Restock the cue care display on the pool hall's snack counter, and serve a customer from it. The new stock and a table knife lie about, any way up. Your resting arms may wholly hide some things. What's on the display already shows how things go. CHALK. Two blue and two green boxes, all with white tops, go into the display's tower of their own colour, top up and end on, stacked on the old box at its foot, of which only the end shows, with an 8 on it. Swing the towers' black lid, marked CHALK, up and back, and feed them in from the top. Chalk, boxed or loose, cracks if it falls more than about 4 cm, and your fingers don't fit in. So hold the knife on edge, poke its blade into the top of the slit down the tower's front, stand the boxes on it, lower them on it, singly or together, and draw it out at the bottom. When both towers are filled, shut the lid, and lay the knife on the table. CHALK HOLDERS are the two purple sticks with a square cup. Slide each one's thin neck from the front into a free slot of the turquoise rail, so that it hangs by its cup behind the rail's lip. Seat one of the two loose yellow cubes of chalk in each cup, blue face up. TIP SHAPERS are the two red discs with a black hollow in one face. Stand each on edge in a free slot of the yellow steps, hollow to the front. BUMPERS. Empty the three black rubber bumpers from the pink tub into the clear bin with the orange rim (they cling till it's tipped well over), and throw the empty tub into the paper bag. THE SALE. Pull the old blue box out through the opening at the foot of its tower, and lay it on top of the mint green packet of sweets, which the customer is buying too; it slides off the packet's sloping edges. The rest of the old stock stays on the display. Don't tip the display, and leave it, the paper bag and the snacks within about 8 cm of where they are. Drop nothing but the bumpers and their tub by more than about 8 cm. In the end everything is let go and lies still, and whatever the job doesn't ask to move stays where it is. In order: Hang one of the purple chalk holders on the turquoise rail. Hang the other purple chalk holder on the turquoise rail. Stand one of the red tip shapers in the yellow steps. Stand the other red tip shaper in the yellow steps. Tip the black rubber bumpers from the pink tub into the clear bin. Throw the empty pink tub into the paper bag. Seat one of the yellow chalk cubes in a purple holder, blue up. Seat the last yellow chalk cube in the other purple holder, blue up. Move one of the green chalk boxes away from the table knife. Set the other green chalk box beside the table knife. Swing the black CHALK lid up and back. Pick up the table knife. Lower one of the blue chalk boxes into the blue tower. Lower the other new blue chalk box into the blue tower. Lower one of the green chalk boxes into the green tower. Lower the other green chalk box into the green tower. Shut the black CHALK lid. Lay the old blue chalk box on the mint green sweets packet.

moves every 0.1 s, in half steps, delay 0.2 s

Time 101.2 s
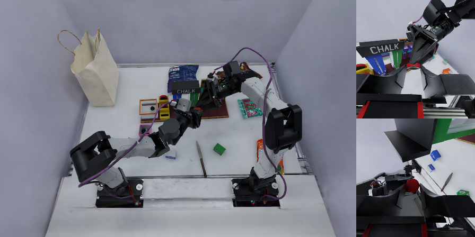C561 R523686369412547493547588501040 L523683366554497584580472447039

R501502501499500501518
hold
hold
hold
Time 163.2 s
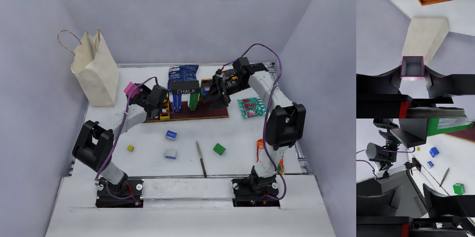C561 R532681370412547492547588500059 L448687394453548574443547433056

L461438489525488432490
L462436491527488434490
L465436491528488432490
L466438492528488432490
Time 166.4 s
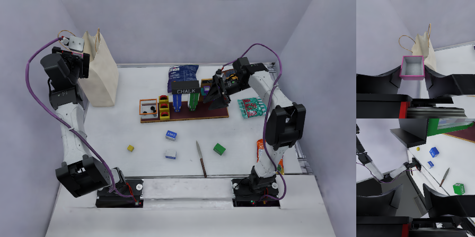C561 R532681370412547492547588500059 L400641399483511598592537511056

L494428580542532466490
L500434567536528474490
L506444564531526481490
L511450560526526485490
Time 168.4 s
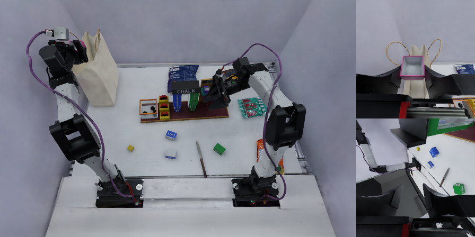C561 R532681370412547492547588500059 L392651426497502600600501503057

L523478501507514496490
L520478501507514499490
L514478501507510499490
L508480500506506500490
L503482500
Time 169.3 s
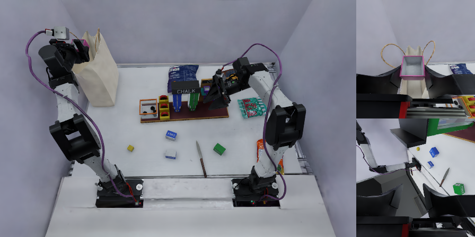C561 R532681370412547492547588500059 L396649426503500600600498497057

L496498501
hold
hold
L497504500
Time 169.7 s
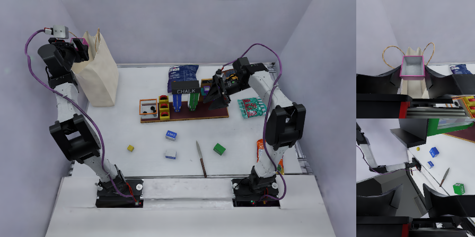C561 R532681370412547492547588500059 L396647426503499600600499497057

L496502498
L496502498
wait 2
L500502500499500501519
L500502500499500501519
L501502499499500501516
hold
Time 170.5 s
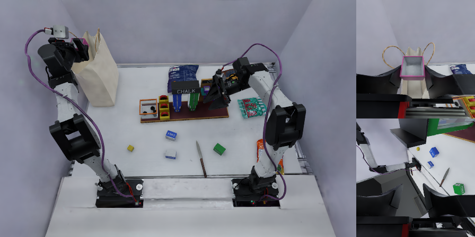C561 R532681370412547492547588500059 L396647426503499600600499497073

L500504500
L499504499
L499504499
L500504500
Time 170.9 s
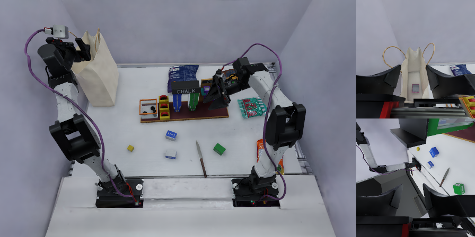C561 R532681370412547492547588500059 L396647426503499600600499497074

L501504499
hold
hold
hold
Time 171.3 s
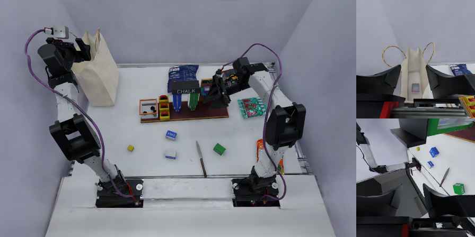C561 R532681370412547492547588500059 L396648426503499600600499497074

hold
hold
R524518506512500489487 L499494490
R546538510521498479487 L497490481497500497500
R549540510523496477491 L498490480
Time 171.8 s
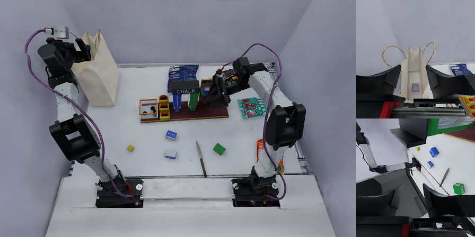C561 R532682370412547492547588501056 L396648426503500600600499497074

R564546515527496473500 L500480473
R571548520529494469500 L499464466
R570546521526494472500 L498456464
R576544529527492470500 L498448462
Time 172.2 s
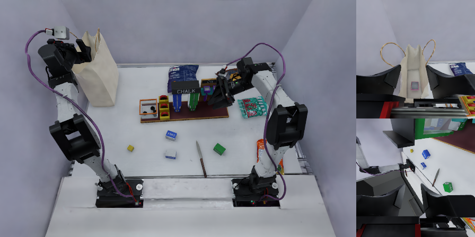C561 R540687373417556497555583511046 L396650425503503600600497497074

R579544537527490470500 L499448463507500502500
R577542541527490470500 L501452465505502503500
R582544544526488469500 L502456469505502503500
R585544545525488467500 L503458473505502503500
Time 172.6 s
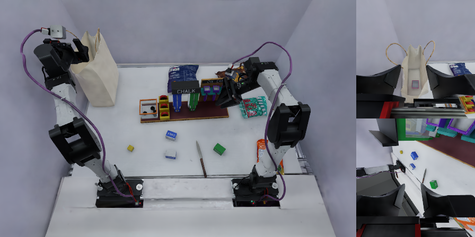C561 R550692377424565503564574521046 L395646422502503600600498499074

R582538544523486469500 L503462476507502502500
R588540545523486469500 L504466480505504503500
R590540543520484469500 L502470482505504503500
R588538539519482470500 L504472483504504502500
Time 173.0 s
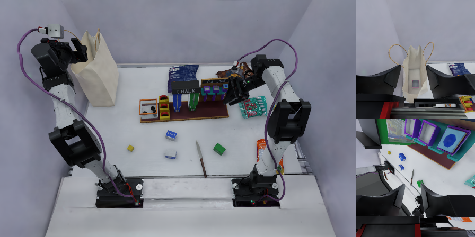C561 R561697384432573507571563531046 L395644420501502600600498499074

R591536539517480468500 L504472483504502502500
R593536538517478468500 L502472485507502502500
R590534535516478470500 L504474486507502502500
R593536532515478468500 L502480490
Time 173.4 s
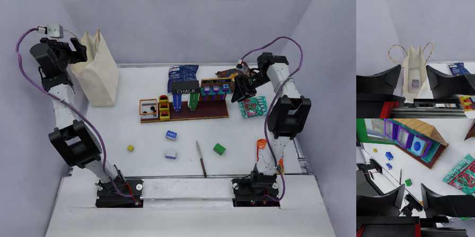C561 R573701390441580510575551542046 L395643420502502600600498498074

R596536530512476468500 L503490497
R593534527510476469500
R596534527510474469500 L498504504
R601536523509472468500 L498504504
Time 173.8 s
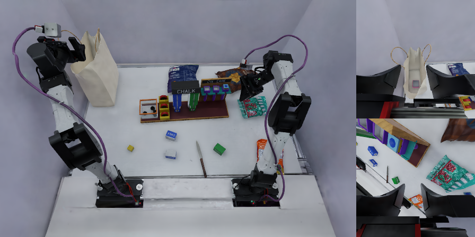C561 R586706396450586511577538552046 L395640418503500600600499497074

R597534521507472469500 L498504504
R599534521507472469500 L498508504
R602536519507470469500 L498510504
R600534516506470471500 L498510504
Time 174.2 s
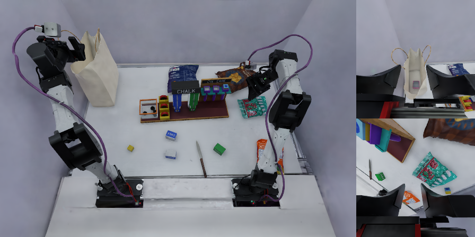C561 R598710400459591511574526562046 L395639418503498600600500497074

R602534516505470469500 L498512504
R602536516505468469500 L498512504
R600536516505470469500 L498512504
R601538512503470470500 L498512504
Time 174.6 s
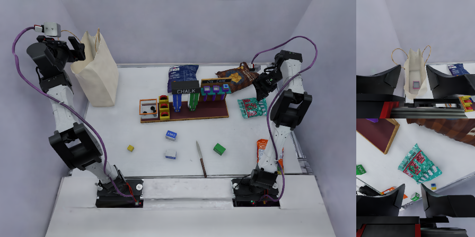C561 R611715403469594511568514572046 L395639418503498600600500497074

R603538513506470471500 L497512503
R600534516507472472500 L498512504
R590536514506476473500 L497510503
R579534513506482476500 L499510501
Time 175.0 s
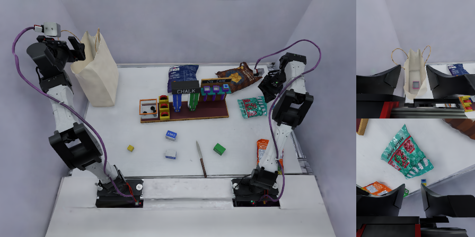C561 R624720404477597508559507580046 L395639418503498600600500497074

R566534511504486480500 L499510501
R556534506504488483500 L499508501
R544534501499492487500 L499506501
R536536495496494490500 L500506500
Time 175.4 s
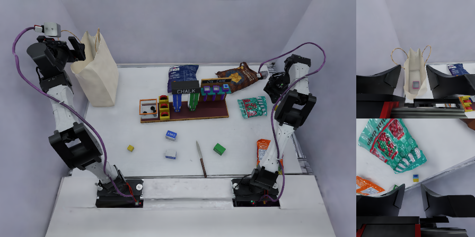C561 R632723405484598511554500584046 L395639418503498600600499497074

R530528495498496491500 L500504500
R525532492496496493500
R523532487493498493500
R525528489496498493500
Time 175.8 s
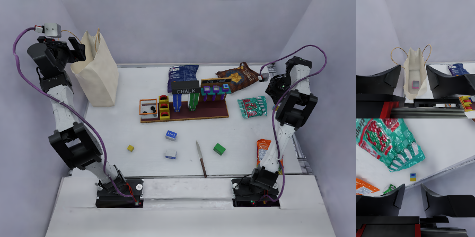C561 R635725405485598510552499586046 L395640418503499600600499497074

R525524492496498493500
R522522491496498493500
R520514496499500493500
R517512495499500493500
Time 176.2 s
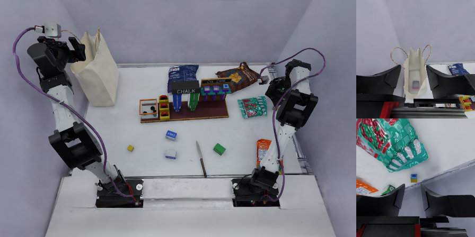C561 R636728403485599508551500586046 L395640418503499600600499497074

R516512494498500494500
R514506495499500493500
R516504497499500493500
R514504495498500494500
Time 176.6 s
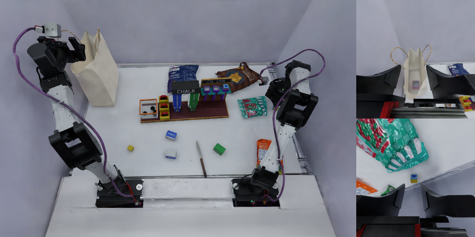C561 R636730403486599508550500586046 L395640418503499600600499497074

R511498498
R506498500
hold
R498498504
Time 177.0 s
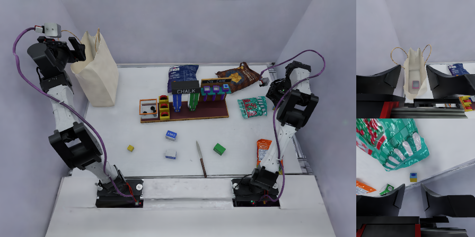C561 R638730402488599507551500586046 L395640418503499600600499497074

R498498504
R500498506
R500498506
R498498504
hold
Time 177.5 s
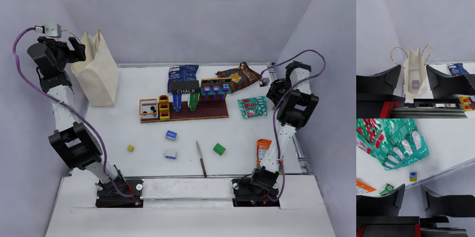C561 R639730403489599508551499586046 L395640418503499600600499497074

R496504498
R496504498
R493520504501498501500
R490534509503496500500
R488542511503494500500
R488546505
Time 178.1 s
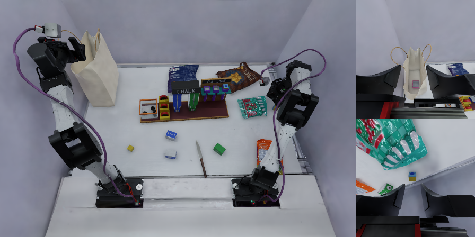C561 R639730403489599508550498586046 L395640418503499600600499497074

R488540505
R489536502
R487532501
R486528499499498501500
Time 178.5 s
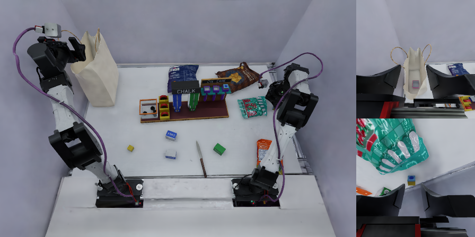C561 R639736403489599509550498587046 L395640418503499600600499497074

R485528498
R483528496496498504500
R483528493496498504500
R483524493496498504500
